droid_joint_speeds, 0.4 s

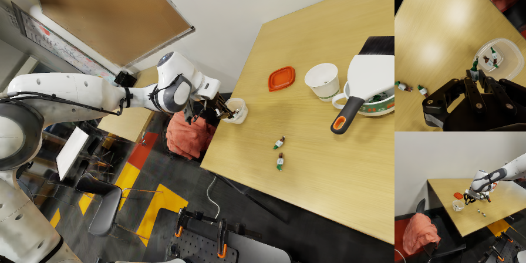R joints 4 34 -10 -113 12 148 50, 611 -59 120, 2 3 -100, 91 42 3, 20. Camera 214 -519 636, 38 71 -59, 25 -69 -67

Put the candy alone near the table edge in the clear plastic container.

[-0.02, 0.36, 0.09, 0.53, -0.04, -0.15, -0.06, 1.00]
